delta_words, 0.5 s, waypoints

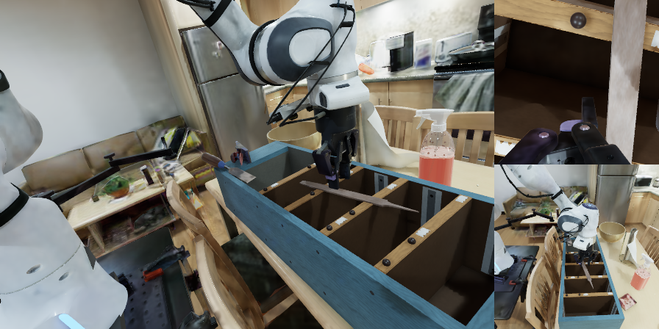R 137 274 462, -2 100 1, 74 1 67, 43. Camera 483, -9 39 92, 97 24 0

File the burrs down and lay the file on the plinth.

R right 10 down 30 near 4 cw 1 tipright 1 open 1
